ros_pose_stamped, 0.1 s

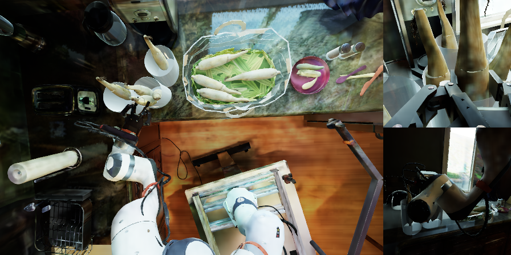R 638 280 386, 77 -61 -18, -63 -77 -9, 41. Camera 490 51 1066, -4 9 -100, -31 -95 -7
pose: {position: {x: 0.6377, y: 0.2797, z: 0.3863}, orientation: {x: 0.714, y: -0.287, z: 0.613, w: 0.180}}
gripper: {position: 0.0409}

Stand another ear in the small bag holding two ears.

pose: {position: {x: 0.6369, y: 0.2789, z: 0.3855}, orientation: {x: 0.717, y: -0.288, z: 0.610, w: 0.179}}
gripper: {position: 0.0579}
